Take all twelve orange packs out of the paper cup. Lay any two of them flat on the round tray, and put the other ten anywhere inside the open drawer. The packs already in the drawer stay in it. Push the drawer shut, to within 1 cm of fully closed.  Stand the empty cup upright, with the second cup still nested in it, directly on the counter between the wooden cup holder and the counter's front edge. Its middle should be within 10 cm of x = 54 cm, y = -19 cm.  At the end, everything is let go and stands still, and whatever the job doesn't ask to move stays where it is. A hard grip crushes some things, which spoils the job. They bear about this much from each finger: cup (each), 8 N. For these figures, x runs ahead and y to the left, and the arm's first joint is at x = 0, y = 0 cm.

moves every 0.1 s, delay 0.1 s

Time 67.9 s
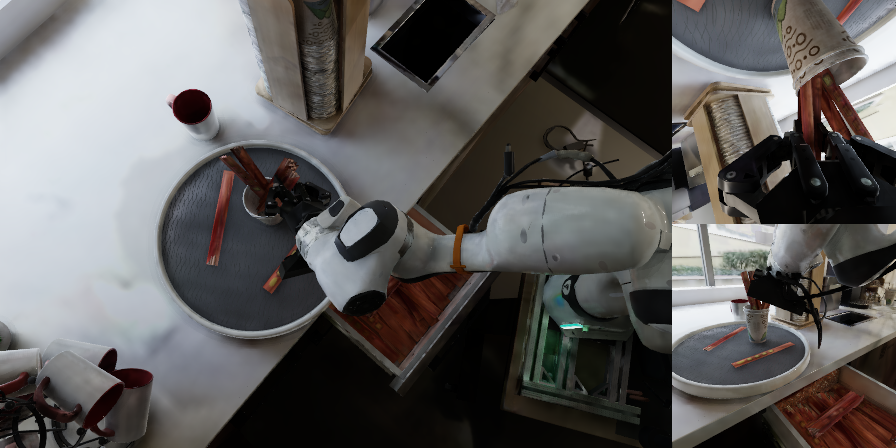C576 R473733332457550575411463474017e607648282

R504502500
R504502500
R504502500
R507488501
R509475501
R514452503
R517432503
R520418503
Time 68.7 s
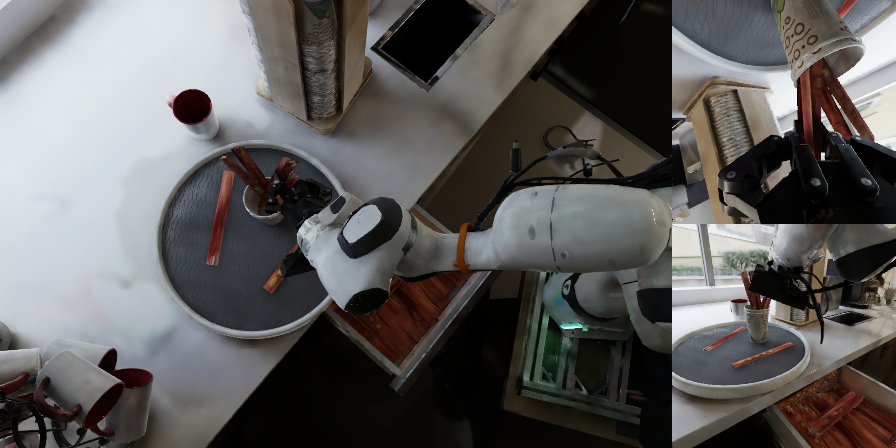C576 R474728333457550575411464472017e610647282

R522413503
R519413501
R515415499
R509417497
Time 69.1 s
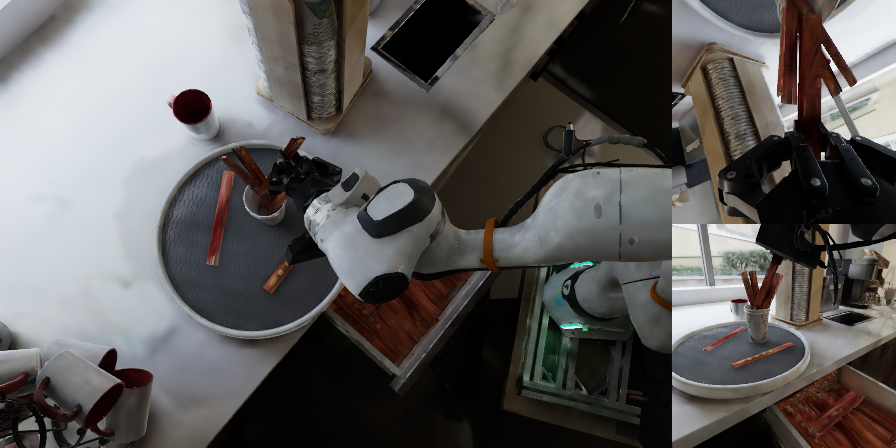C576 R479701335456550575411463472017e622642284

R504419497
R501432497
R500443497
R500464497
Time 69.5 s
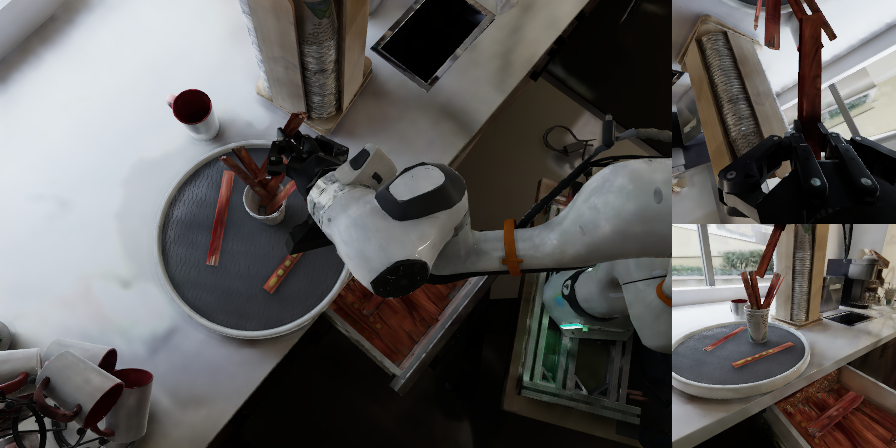C576 R480683334456550575411463472017e628641284

R500478497
R500488497
R500491497
R500491497
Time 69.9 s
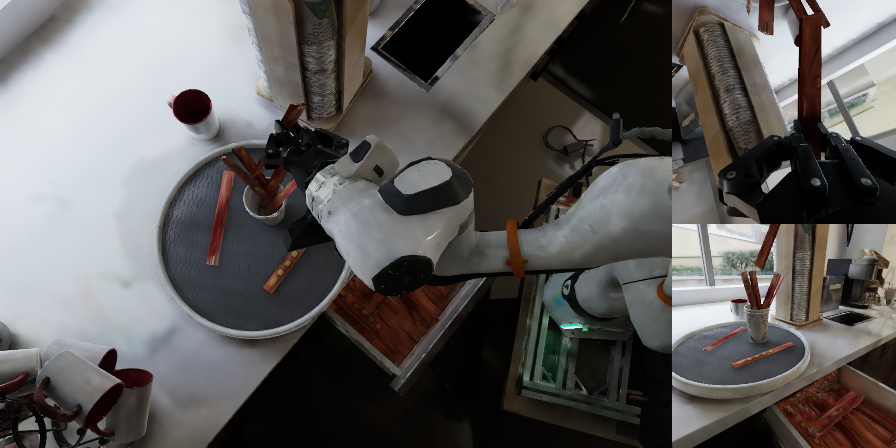C576 R480678335456550575411463472017e628641284

R500491497
R499492497
R499495499
R499498500
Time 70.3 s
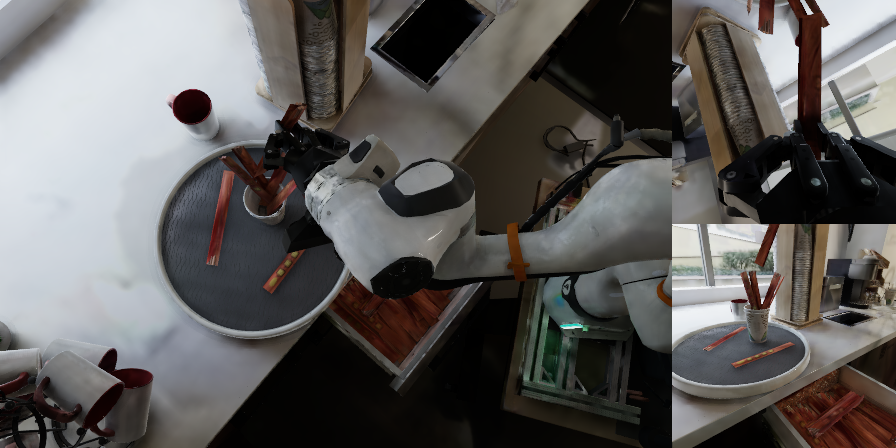C576 R480675333457551575411464473017e628641284

R498500502
R498501502
R499501502
hold
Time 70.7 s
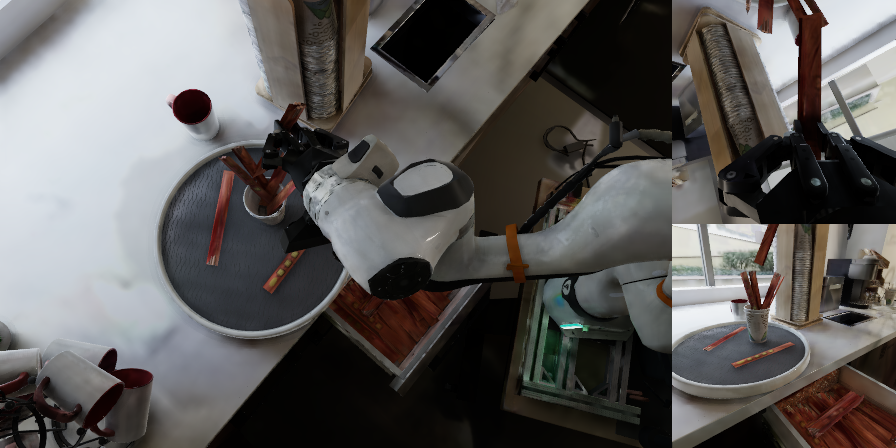C576 R480675333458551575410464474017e628641283

hold
hold
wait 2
R499507486499497497490
R498513473498494494490
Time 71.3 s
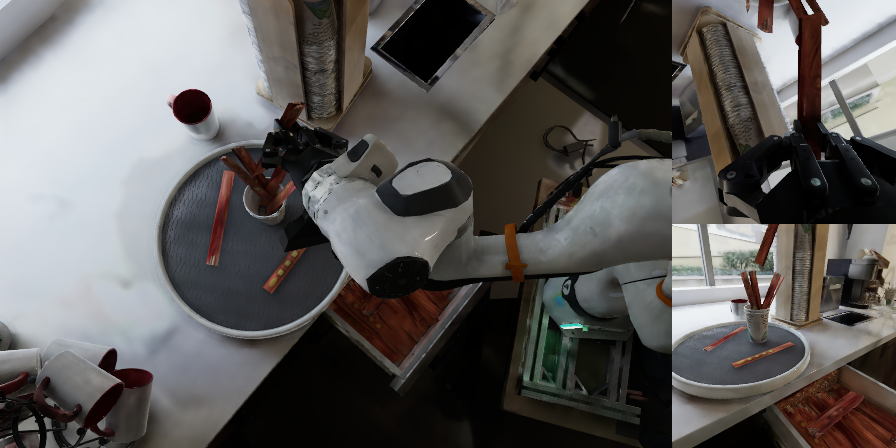C576 R480676333458551575410465473017e627641283

R498520462498492492490
R500525457498491490490
R502528456498490489490
R504523467498492491490
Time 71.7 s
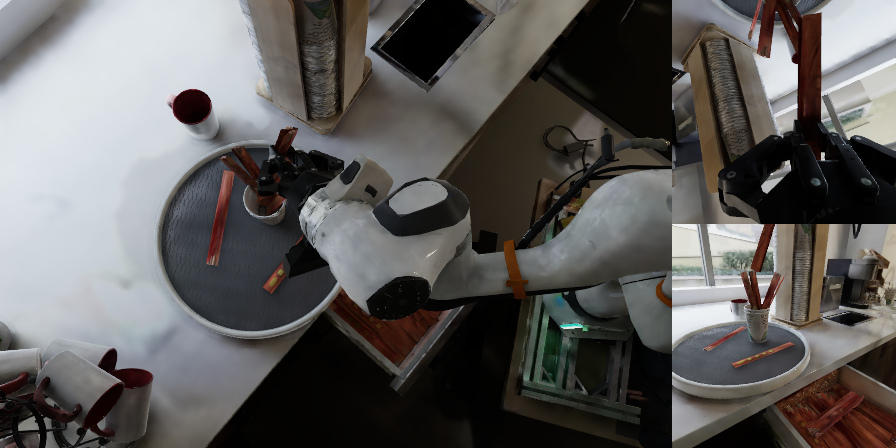C576 R478680323456556570410471467017e627641282

R506523468499492491490
R508524467499491490490
R508528462498490488490
R508523469498492490490
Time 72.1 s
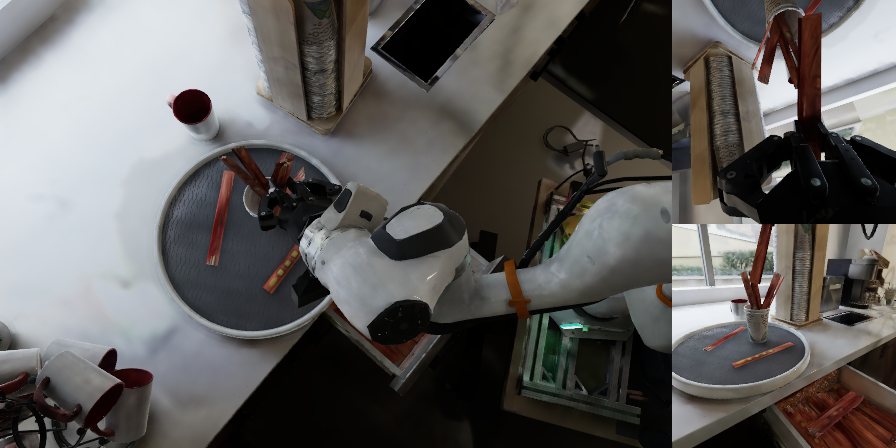C576 R478688311455562564412480458017e627641281

R509525469499491490490
R511527469499490489490
R512531465499489487490
R513534463499488486490
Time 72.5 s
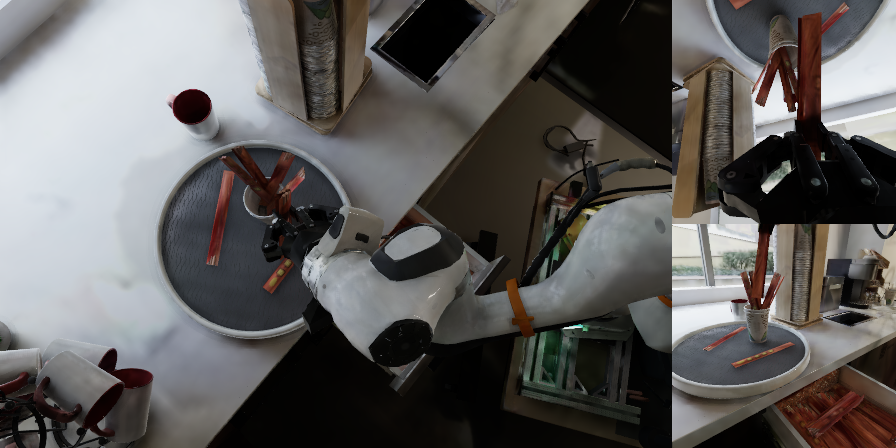C576 R479695301456568559415488449017e626641280

R514535464499487485490
R515533468499488486490
R517534471500488485490
R519535472500487485490
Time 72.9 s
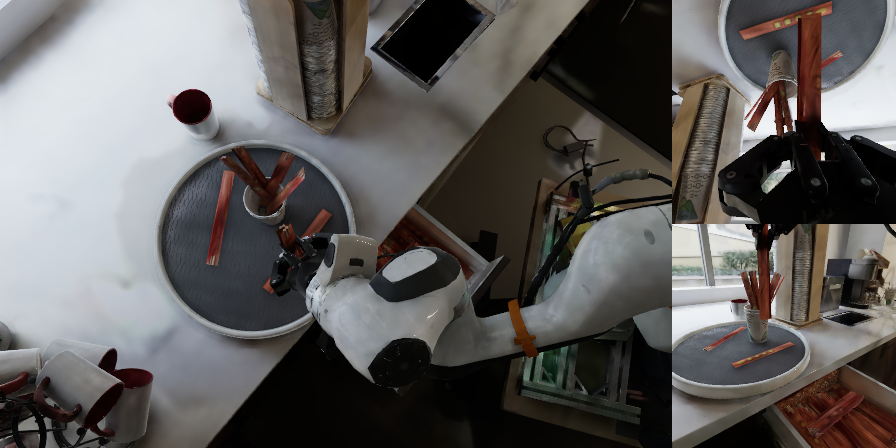C576 R481703291458574553420498439017e626641279

R518532475500488486490
R520534476500488486490
R522536477500487485490
R521532481500489486490
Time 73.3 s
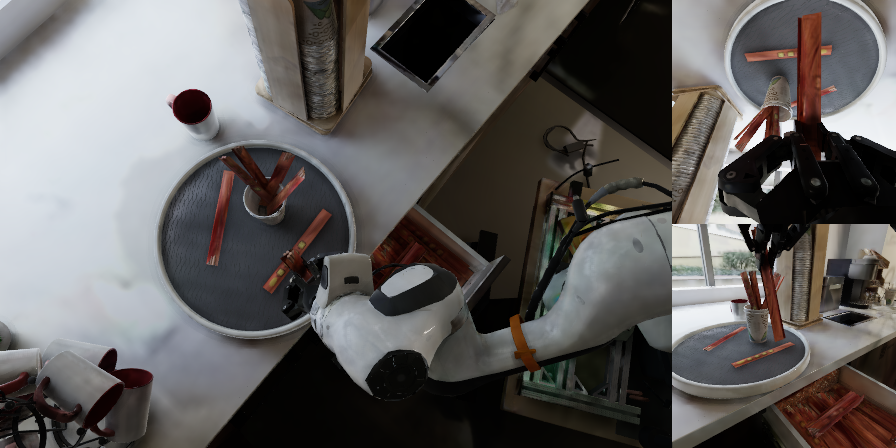C576 R486714282464581546431510428017e625641278

R523534483500488486490
R525535483501487485490
R524531487501489487490
R526533487501488486490
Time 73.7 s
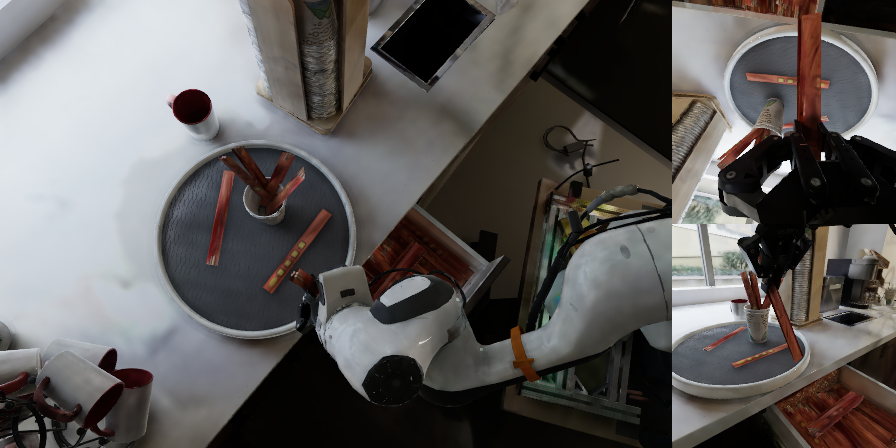C576 R491724277470586542443519420017e624642278

R528535488501487485490
R526531491501489487490
R528533493501488486490
R531535494502487485490
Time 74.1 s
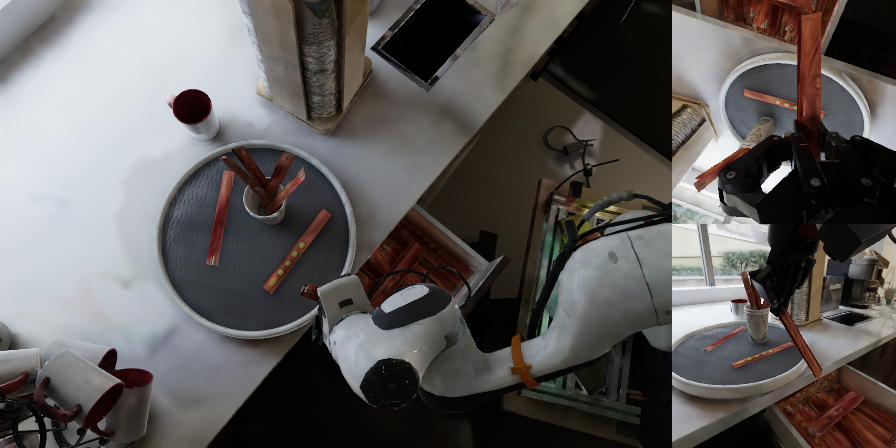C576 R496732274476589540455526414017e623642277

R529531495502489487490
R531532497502488486490
R533534498502487485490
R530530499501489487490
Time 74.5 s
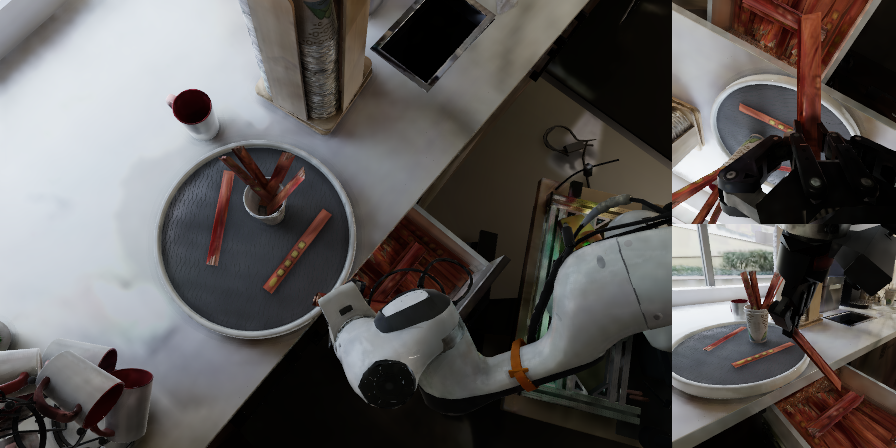C576 R503742272484591538471533410017e623642277

R532532501502488486490
R534534502502488486490
R533531502502489487490
R534532503502488486490
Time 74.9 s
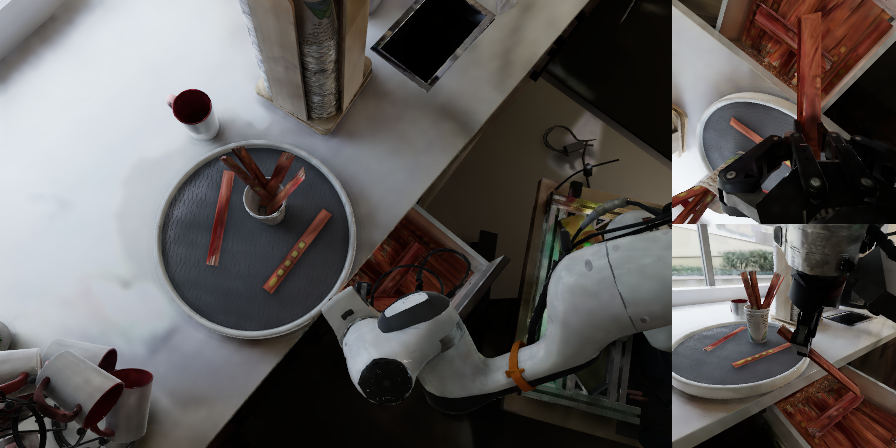C576 R510751272492592538488537408017e621642276

R536533504502487485490
R533530504502489487490
R534532504502488487490
R535533504502487486490
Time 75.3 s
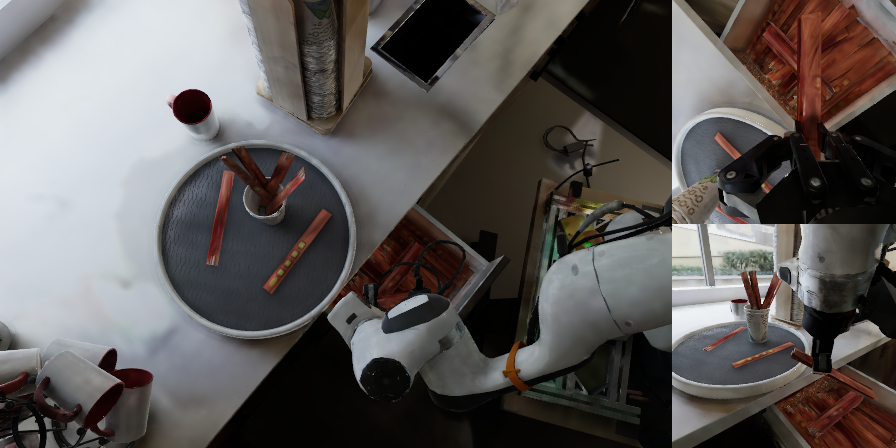C576 R520762273501592539507539408017e619643276

R533530503502488487490
R533532504502488487490
R534533504502488486490
R531530504502489487490
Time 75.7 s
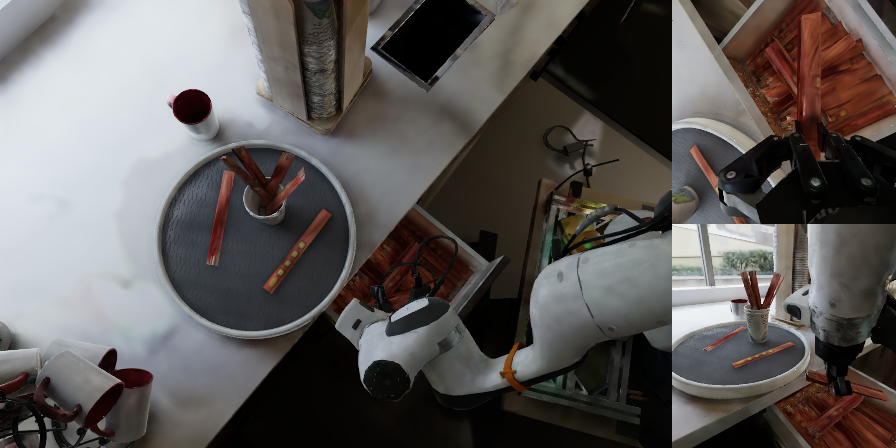C576 R528772274509591541525538411017e616644275

R531533504502489488490
R530536505502489488490
R528536505502489489490
R520539504502492493490
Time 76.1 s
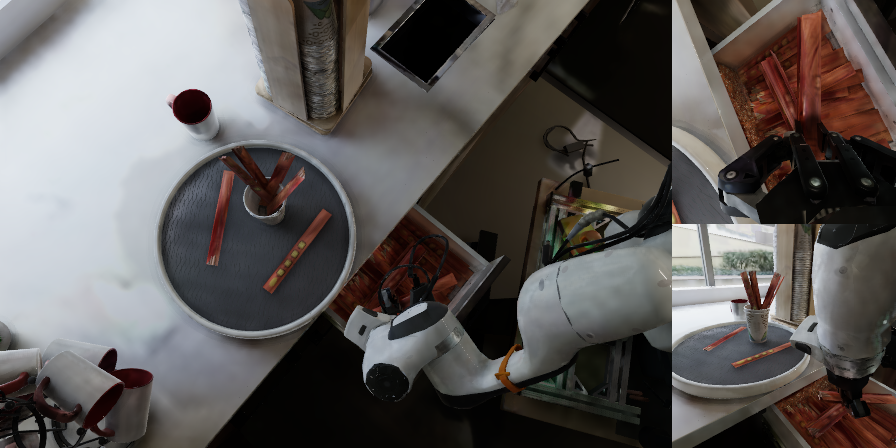C576 R537782275517588544540534415017e612646273

R512538504502494497490
R506535504502496499490
R503530504502497501490
R501522505502498502490
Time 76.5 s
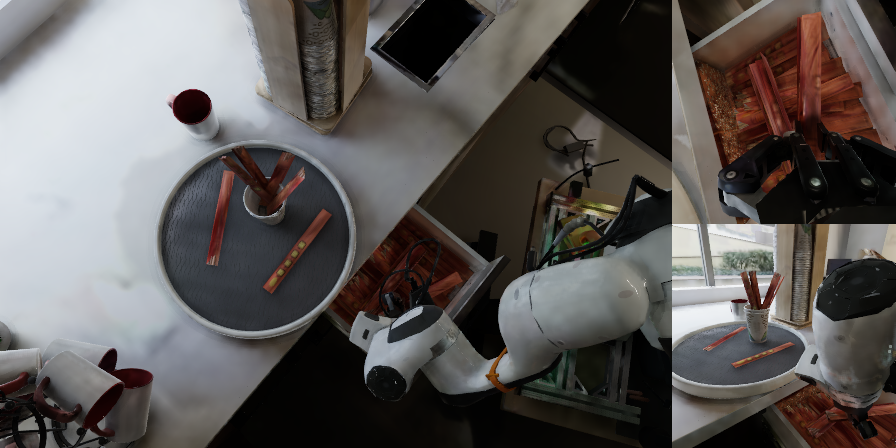C576 R540792274521587544545532417017e606649271

R499517505502499503490
R498514506502499504490
R497512506502500504490
R497512506502500504490
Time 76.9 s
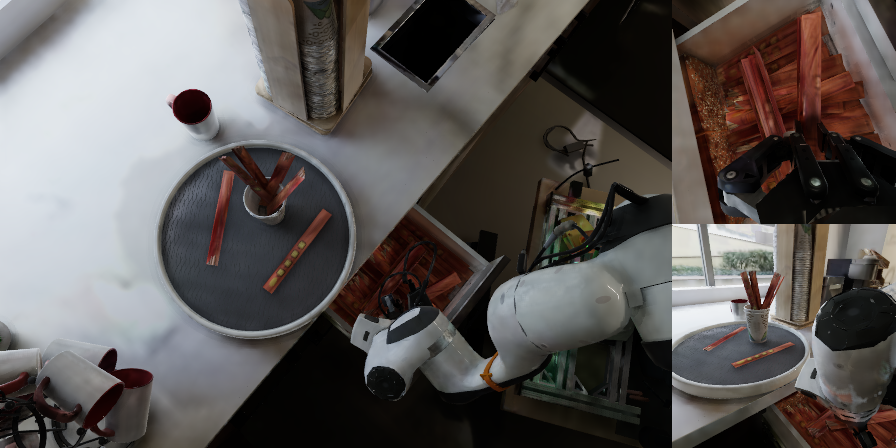C576 R541797274521587544547531417017e602651270

R497512506502500504490
R497511506503500504490
R497511506503501504490
R496508506503501504490
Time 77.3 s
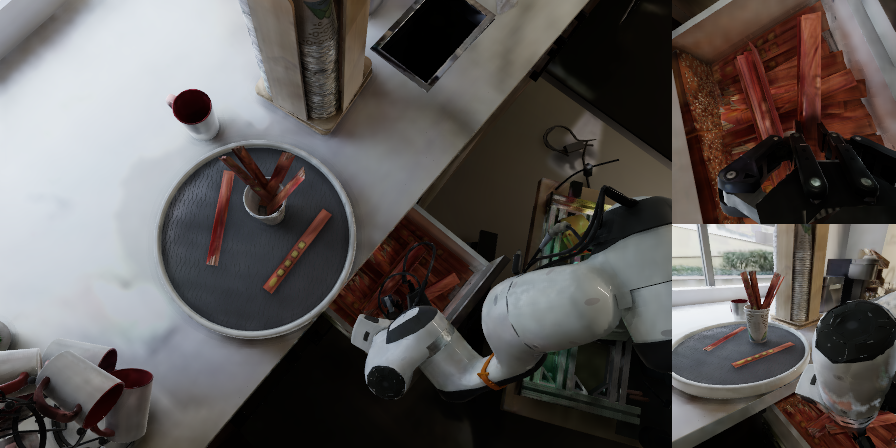C576 R541800274521587544547531417017e601652270

R496505506502501504490
R495503506502500504490
R496502506502500504490
R496501506502500504490
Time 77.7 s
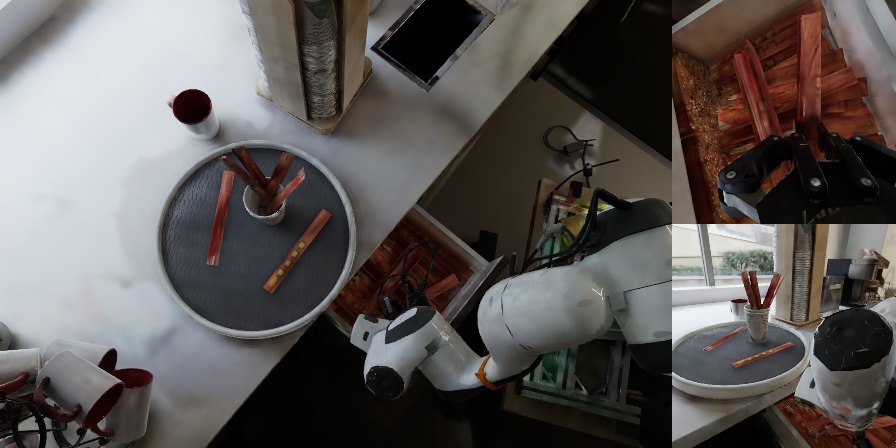C576 R541801274521587544547531417017e599653270

R497501506502500504490
R498501505502500503490
R501501503
R503501501
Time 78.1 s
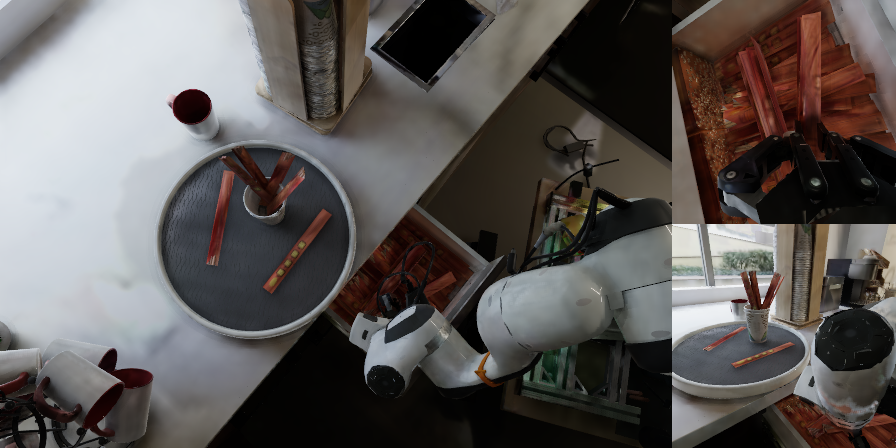C576 R539802276518587546546534418017e599653270

R503500499
R503499499
R501499499
hold
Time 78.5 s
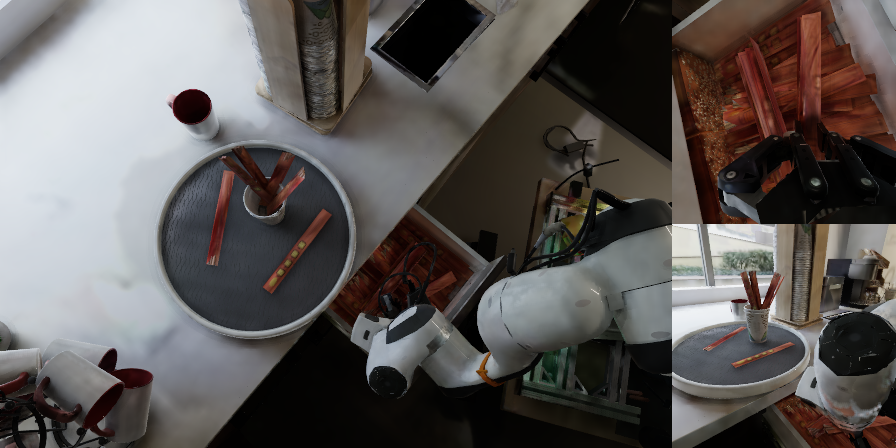C576 R540802276518587546546534418017e599653270

hold
hold
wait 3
R500498500500500500524
R500498500500500500524
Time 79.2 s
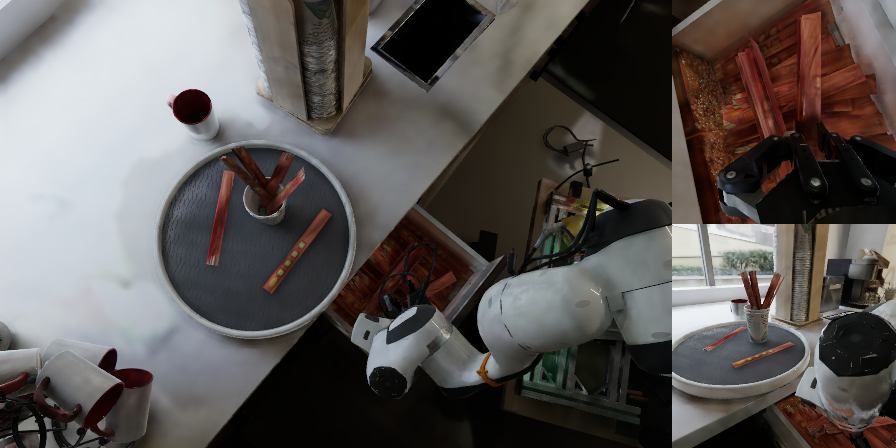C576 R540802276518587546546534418017e599653270

R500498500500500500524
R501498500500500500515
R501499500500500500506
hold
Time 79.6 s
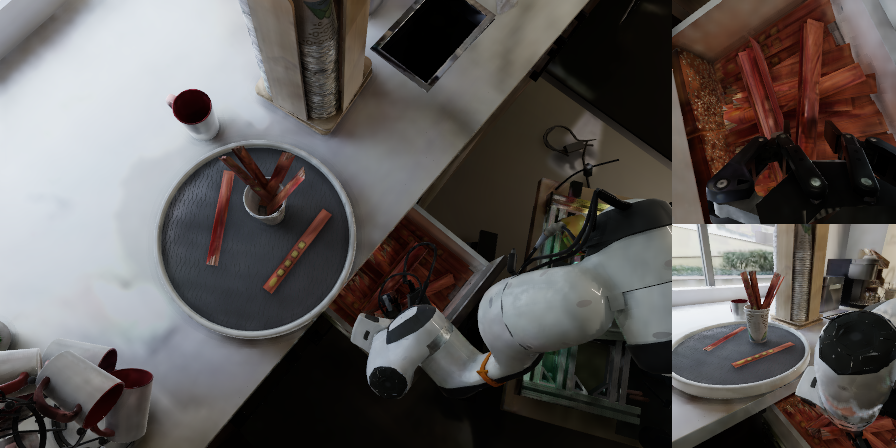C576 R539802276518587546546534418041e600653270

hold
hold
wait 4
R499485499
R499470498
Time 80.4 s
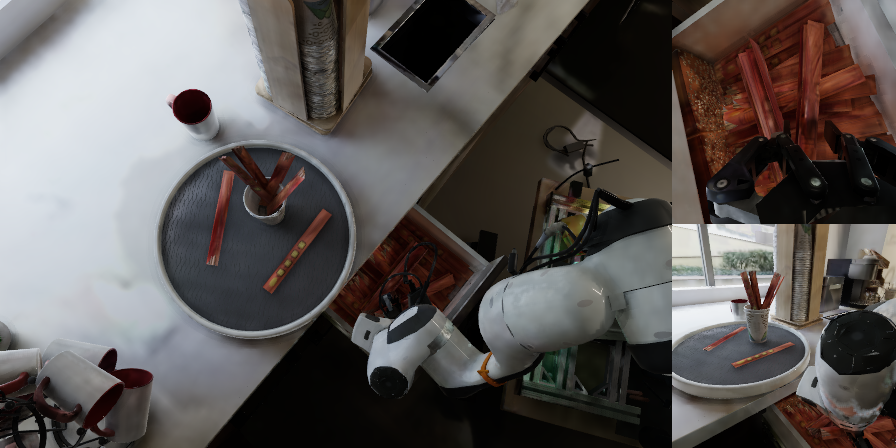C576 R540801276518587546546534418041e600652270

R499448496
R501430494
R499423495499505502500
R495422497499509505500
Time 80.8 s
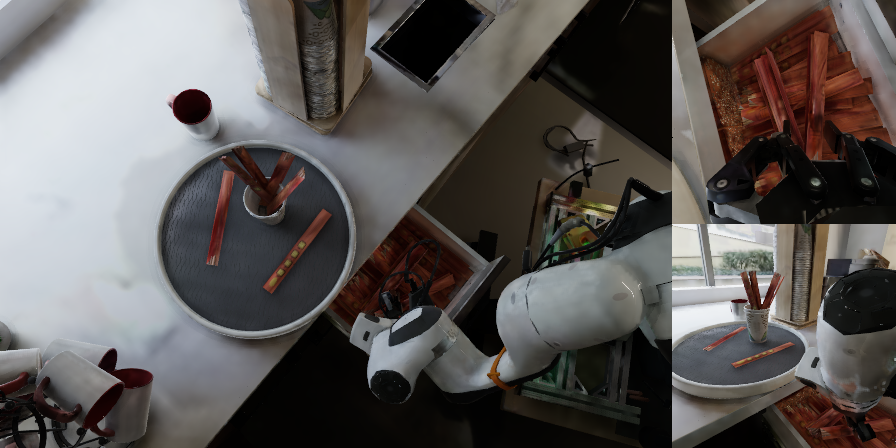C576 R538788276516587547544537418041e608648272

R491438503499514509500
R488454506500518512500
R485468509500521514507
R484475512500523514507
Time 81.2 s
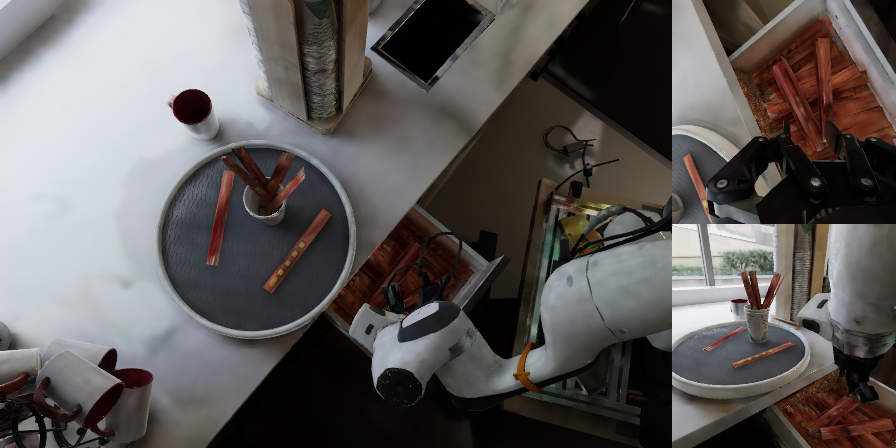C576 R534769276510588546530541414042e621643275

R481477513501524514505
R479476513501524515500
R477475513501523516500
R476474514502523516500
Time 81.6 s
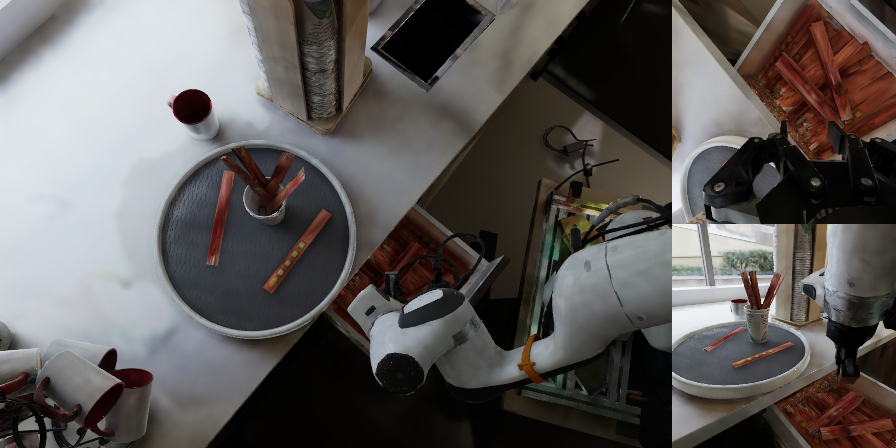C576 R529762280506590544502544410048e625642277

R475473515502522517508
R475473515502522517508
R475473515502522517506
R474474515502522517500
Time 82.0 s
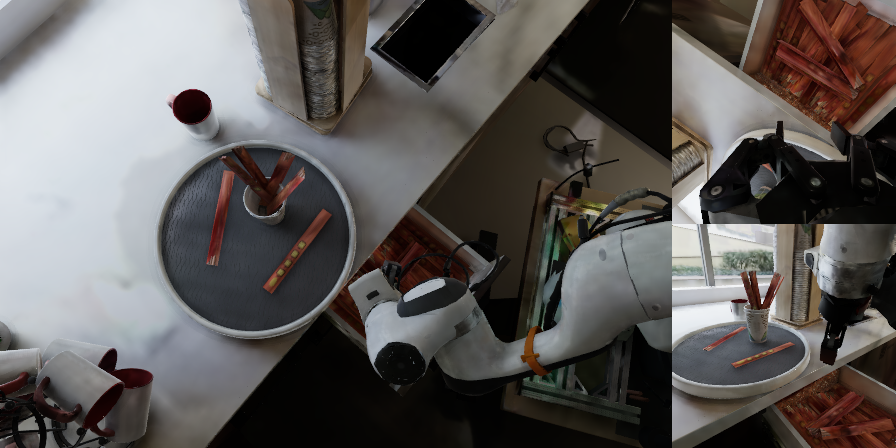C576 R524754284501590544474543413056e627641279

R474474515502522517500
R473475515502522517500
R473475515502522517507
R473475516503522517507
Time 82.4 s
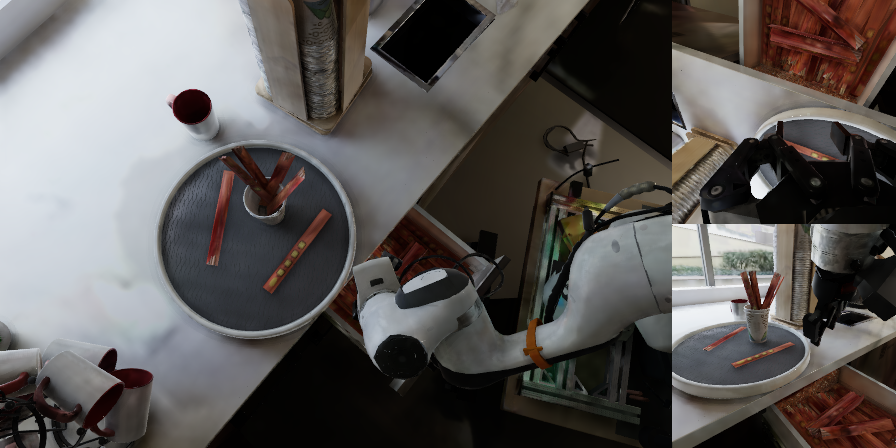C576 R517745288494588547445536424057e629641279

R473475516503522517506
R474474516502522517500
R474474516502522517500
R475474516502522517500
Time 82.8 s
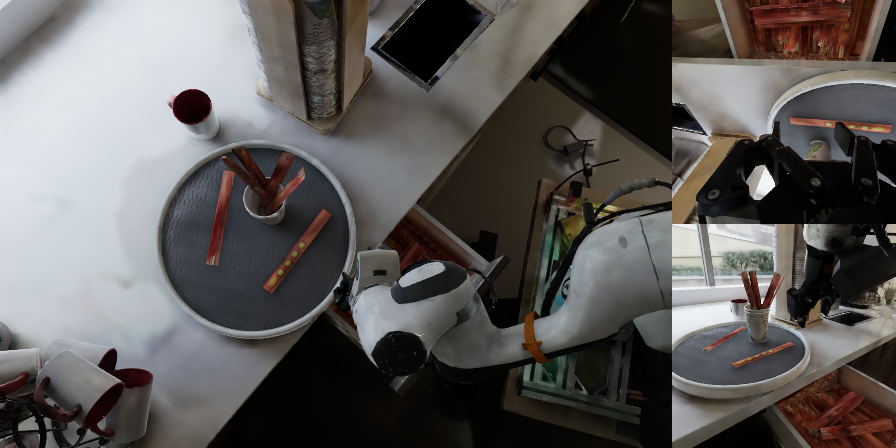C576 R511739291489586550427526437063e629641280

R475474516503523516508
R475475516503523516508
R475475516503523515506
R474476516503523515500
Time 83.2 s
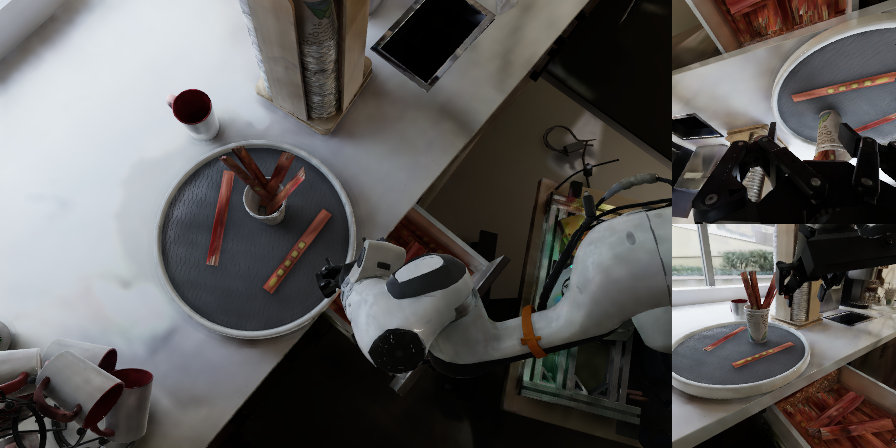C576 R504729296483582554410509458071e629641280

R473478516503523515500
R471479515503523515500
R471479515503523515508
R471479515503523515508
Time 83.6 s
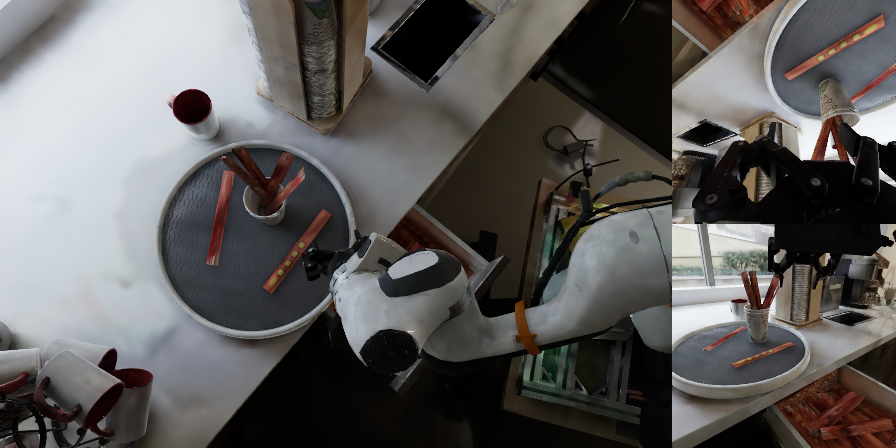C576 R499722300481579558403494476072e627641280

R471479515502523515512
R470479515502524515506
R471479515502523515500
R470480515503523514500
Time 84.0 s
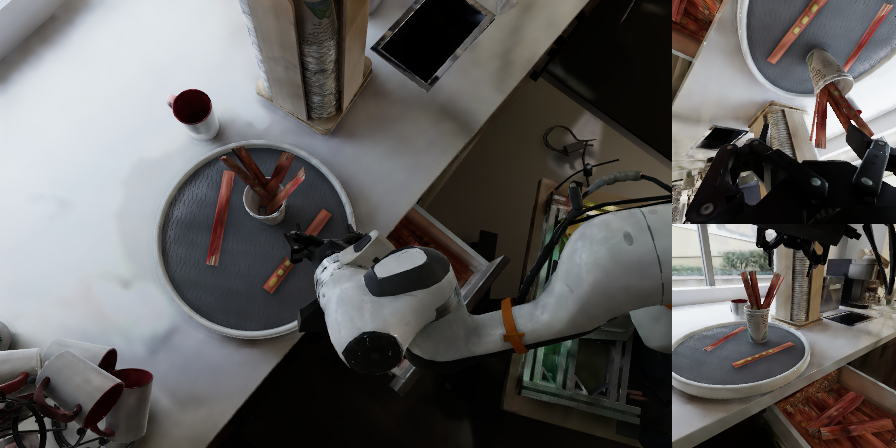C576 R492713304481574564403474501085e623642279

R473485512502520512500
R476489510502517509500
R482495507502511505500
R486500505501507502500
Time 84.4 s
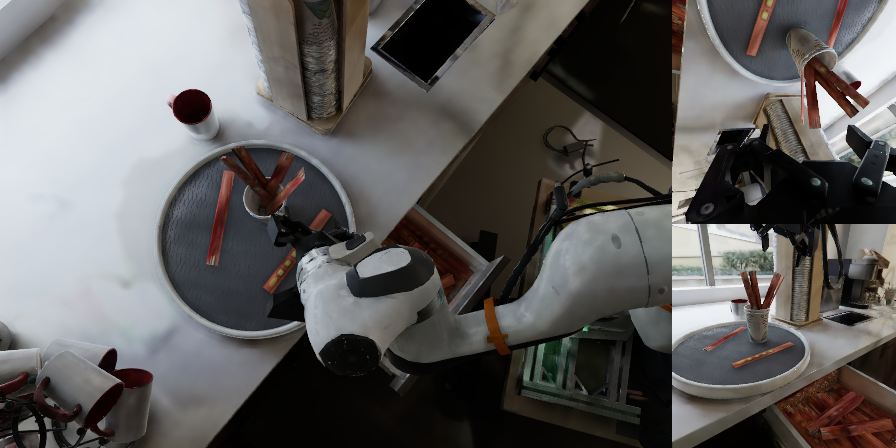C576 R488708307482572568408463515085e619643278

R490503503501504499500
R492504502501503498500
R493504502501502498500
R493504502
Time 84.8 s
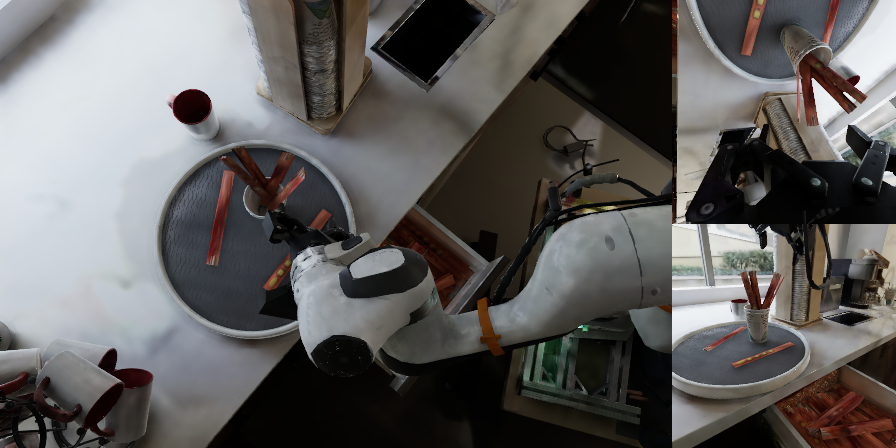C576 R487707308483571569409462518085e616644278

R493504501
R495503500
R497502500
hold
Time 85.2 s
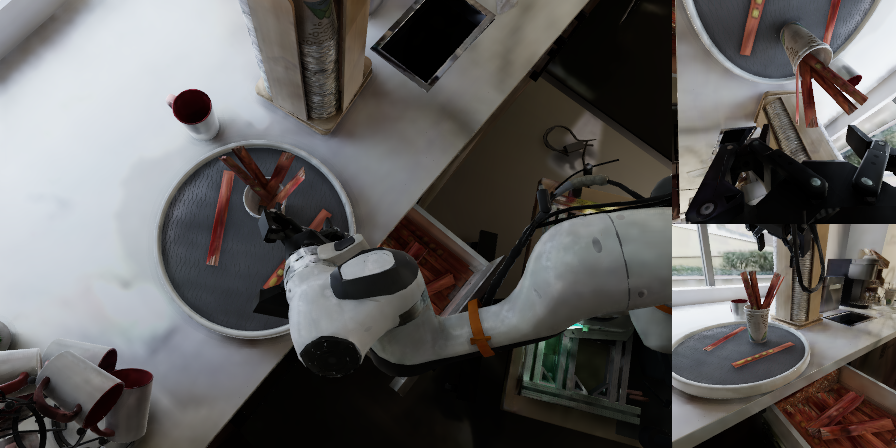C576 R485708308485571569409463519085e614645278

hold
R502498500
R502499499
R502499499
R502499500
R502499500
R502499500
R502499500
R502500500
R500510506
R497520512
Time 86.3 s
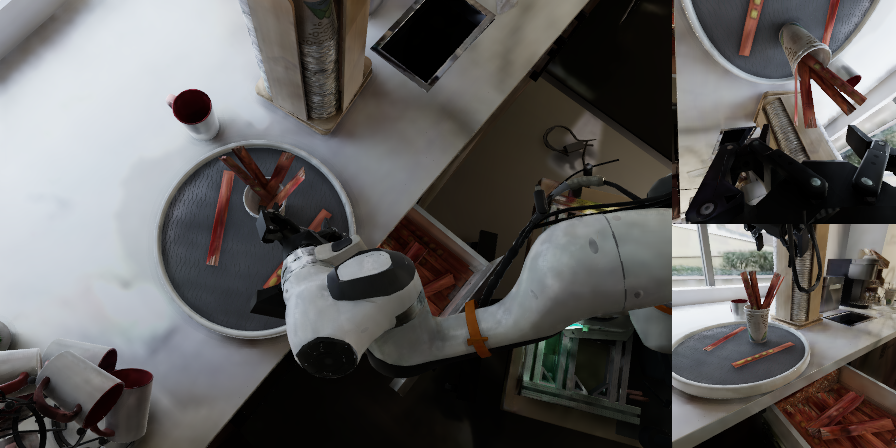C576 R484708308485571569409463519085e613645278

R493532518
R488541522
R485542522
R484542523
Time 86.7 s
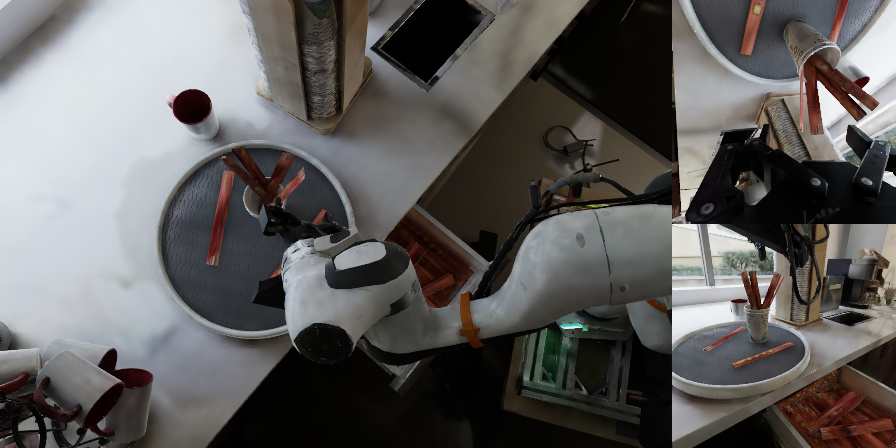C576 R484715313487571569409464519085e611646278

R484540523
R486534521499498502500
R488529520499498503500
R489525518499498503500
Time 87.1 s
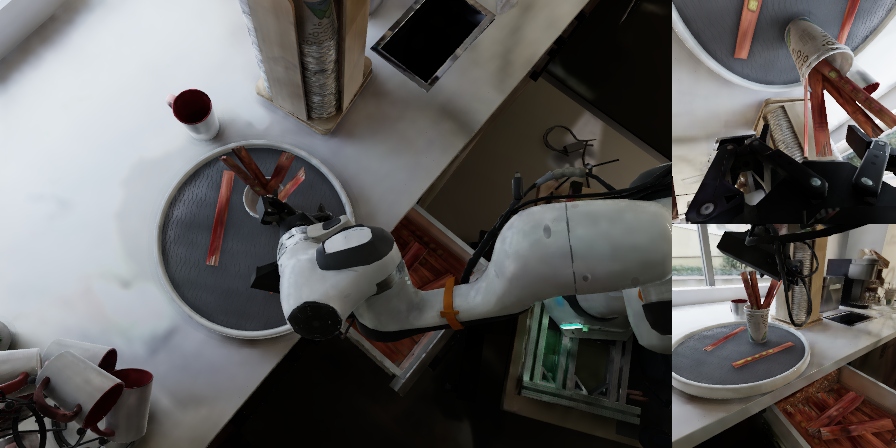C576 R481726321487571569408465519085e607648280

R490523517
R491522516
R491523515
R492518510
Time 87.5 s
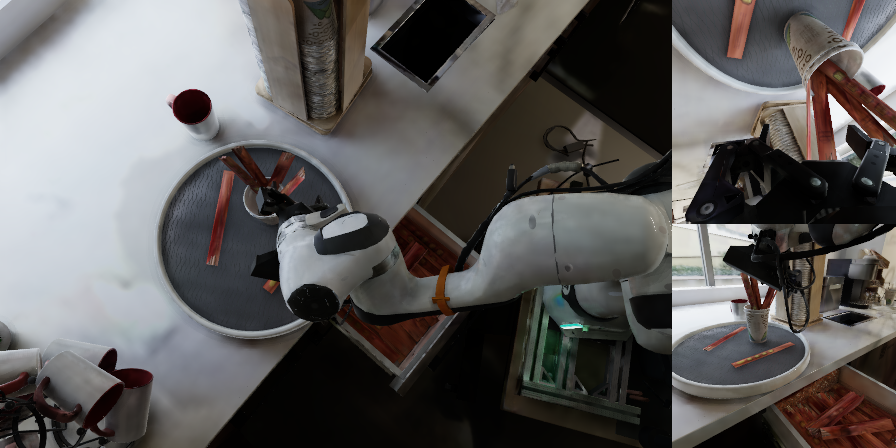C576 R480730325486571569408465518085e605649281

R493513505
R493509502500499502460
R494506500500499502460
R495505500500500502460
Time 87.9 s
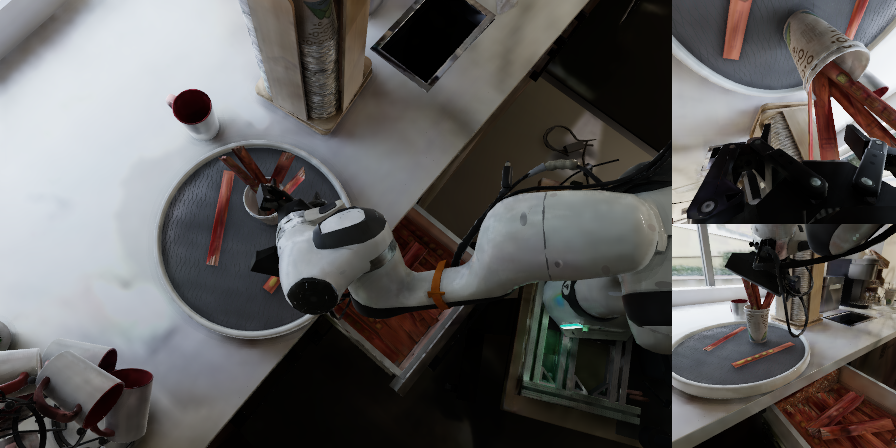C576 R479733327486571569408464518077e604650282

R497504500500500501460
R498502500500500501460
R499501500500500500460
R500500499500500500460
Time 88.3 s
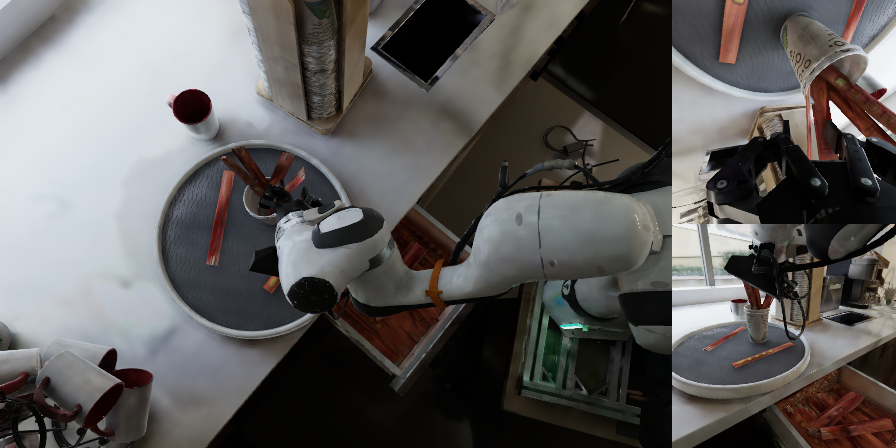C576 R478735327485571568409463518033e603650282

R500499499500500500468
R501499499500500500477
R501499500500500500487
R501499500500500500495
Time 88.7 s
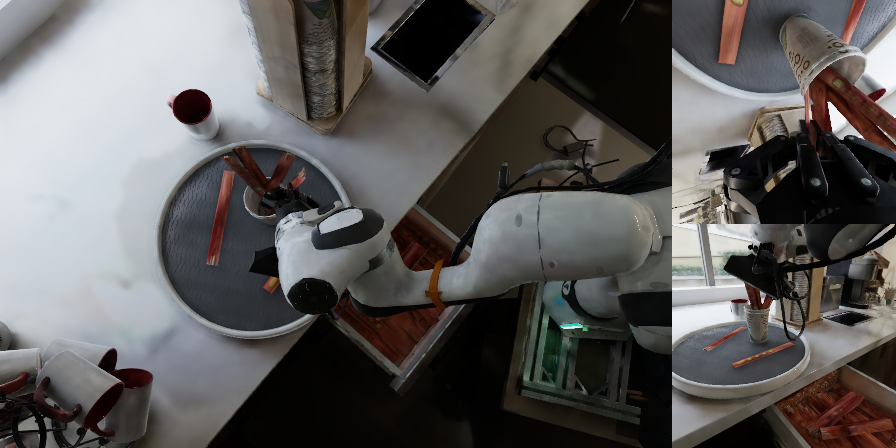C576 R478735327484571569409463518006e603650281

R501500500500500500495
R501500500500500500495
hold
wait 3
R507486502
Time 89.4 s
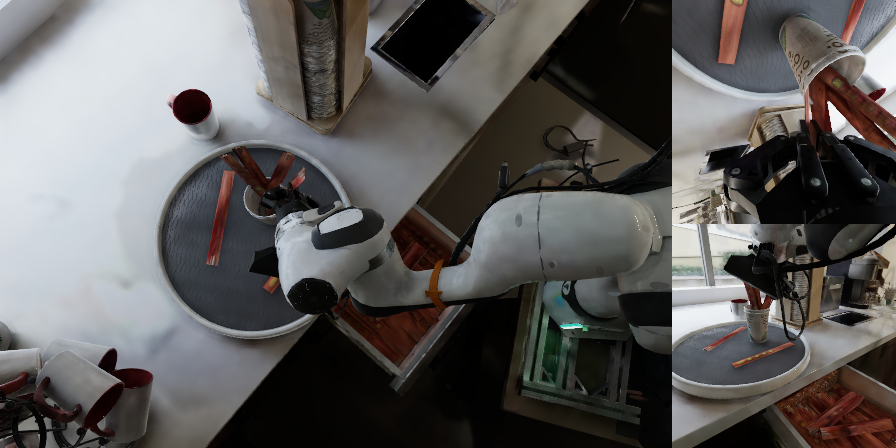C576 R478734327484571569409463518005e603650281

R512473503
R521452505
R529436506
R535426506
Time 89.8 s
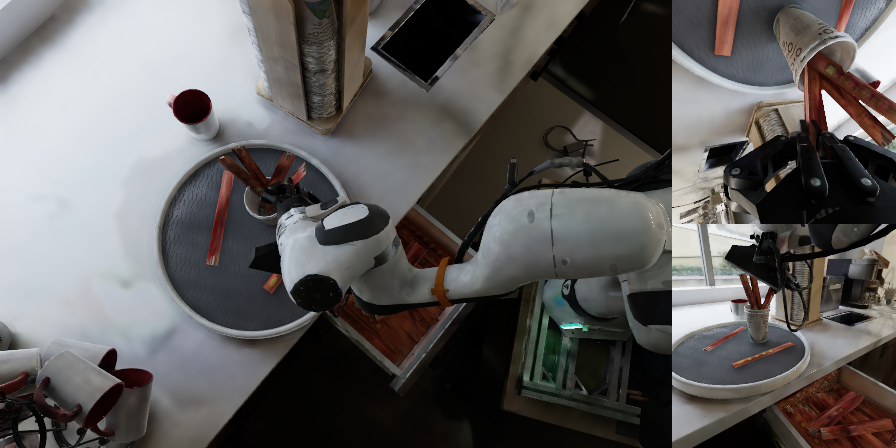C576 R480725329483570569410460518005e608648282

R537423505499500497495
R531423501498500497495
R524425498497500496495
R515426495497500496495
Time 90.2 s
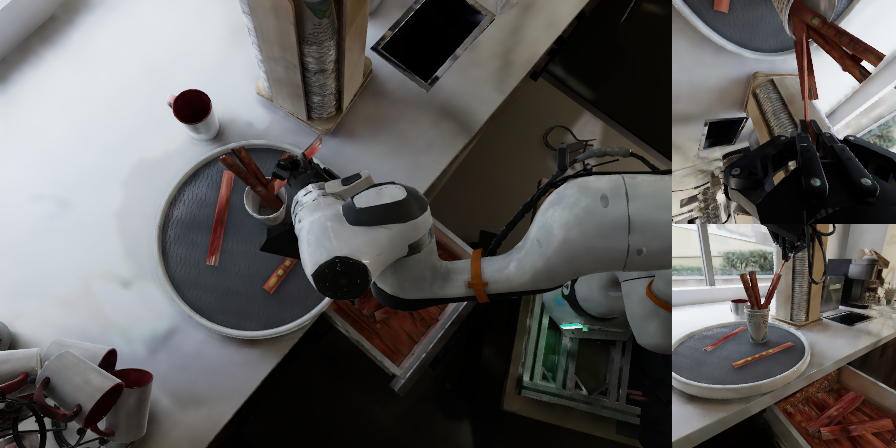C576 R488700332482569570410459517005e619643282

R507427494497500496495
R502439494497500496495
R500450494497500496495
R499471494497500496495
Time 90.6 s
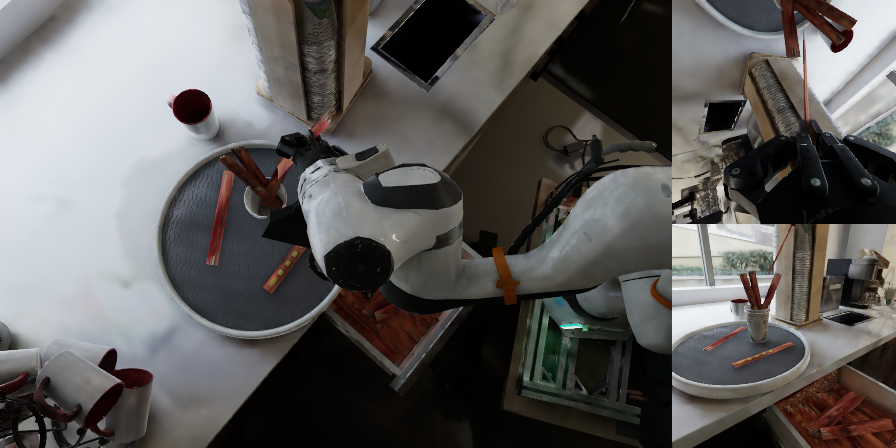C576 R490679332482569570410460517005e623642282

R498487494497500496495
R497498494497500496495
R497502494497500496495
R497502494497500496495
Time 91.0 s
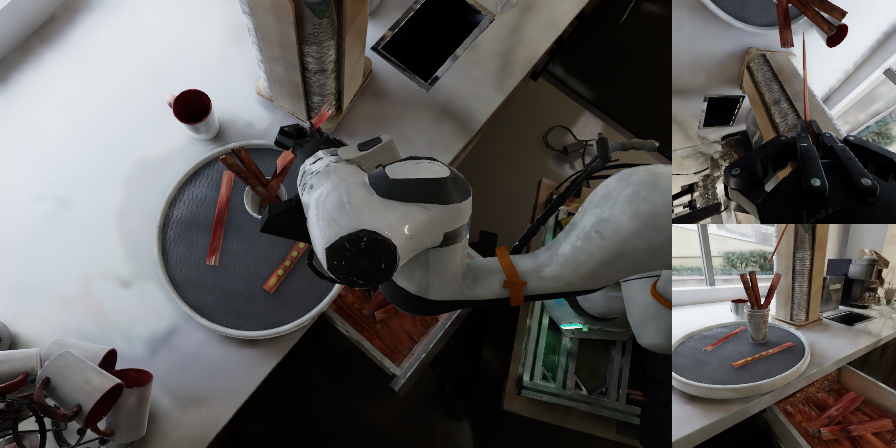C576 R491676332483569570410460517005e622642282

R497500495498500497495
R497498498
R499498500
hold
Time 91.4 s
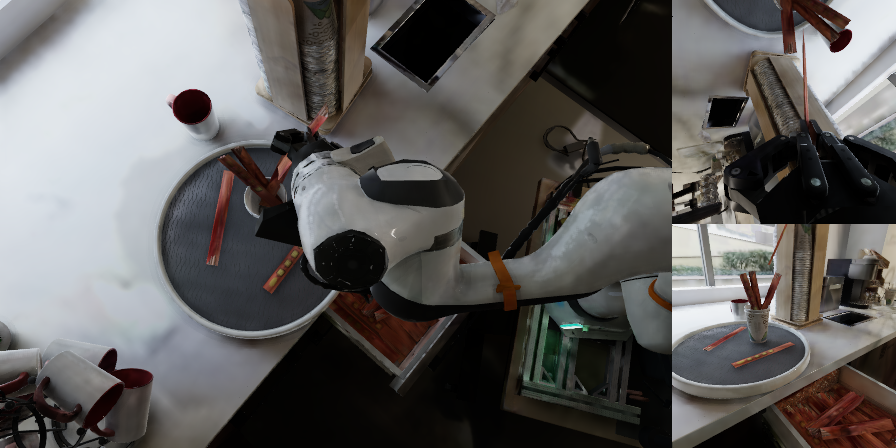C576 R490676330485571569409463518005e620643282

hold
hold
hold
hold
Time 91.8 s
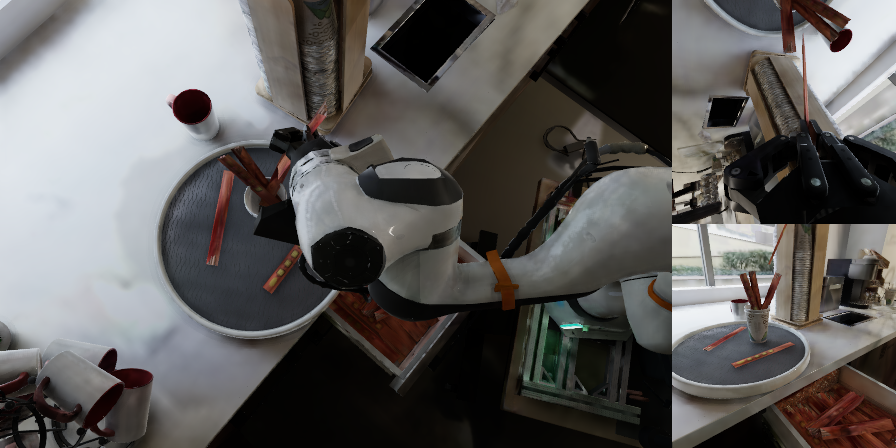C576 R490676331485571569409463518005e619643282

hold
hold
R497509490499495498495
R493517480498491496495
R491526470497487494495
